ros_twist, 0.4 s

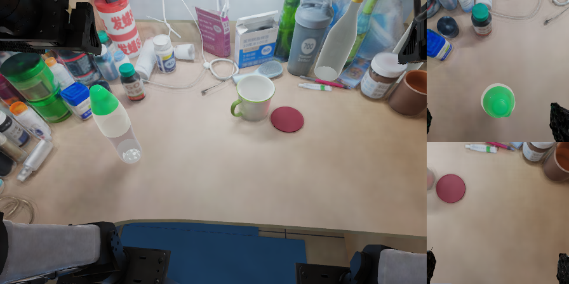R 282 -278 311, 47 0 -88, -1 -100 0, 94. L 273 276 318, 48 1 -87, 1 -100 -1, 94. Camera -45 7 557, 54 8 -84, 9 -100 -4

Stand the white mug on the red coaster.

right_twist: {linear: {x: 0.204, y: 0.139, z: -0.140}, angular: {x: 0.21, y: 0.16, z: 0.24}}
right_gripper: {position: 0.094}
left_twist: {linear: {x: 0.000, y: 0.000, z: 0.000}, angular: {x: 0.00, y: 0.00, z: 0.00}}
left_gripper: {position: 0.094}
